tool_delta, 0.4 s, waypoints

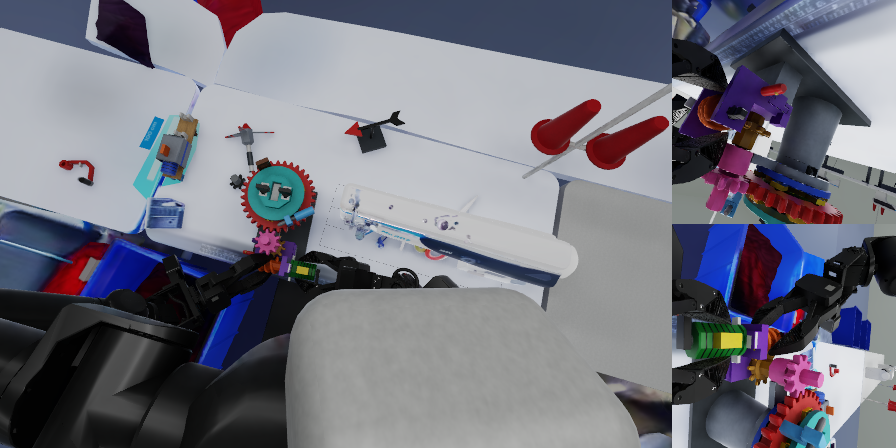R -81 762 49, -84 50 19, 18 -6 98, 38. L -154 769 65, 81 31 50, 8 -90 43, 47. Camera 863, 0 98 20, 100 0 0

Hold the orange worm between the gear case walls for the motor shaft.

R503500505500500500486 L500500500500500500501
